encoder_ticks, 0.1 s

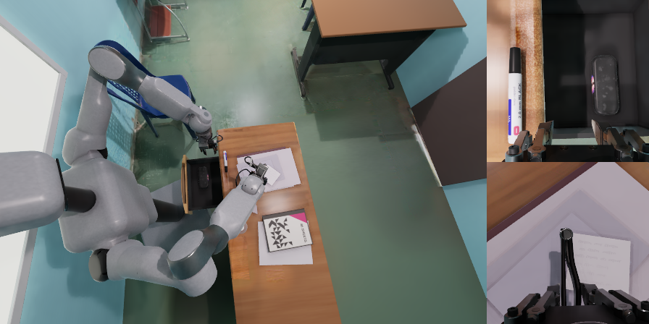R joints -117 -69 56 87 128 -25 -5, 615 -108 339, 34 25 -90, 60 -80 0, 22. L joints -65 -61 115 -102 -55 14 47, 425 121 321, -7 -16 -98, -94 34 1, 43. Camera 424 -282 1364, 13 26 -96, 90 -44 1
716,1260,2688,3038,3509,1759,1989,22,1304,1353,3360,889,1419,2209,2585,43

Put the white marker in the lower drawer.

780,1289,2690,3190,3552,1797,2077,10,1325,1317,3325,999,1422,2183,2655,42
